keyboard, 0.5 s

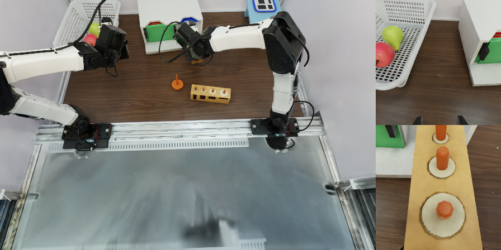R 32 644 636, -1 72 69, 98 -12 14, 52. L -296 575 600, -15 51 85, 99 2 16, 30. Camera 746, 0 92 39, 100 0 0

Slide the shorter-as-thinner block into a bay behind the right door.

R> f2 w3 x41
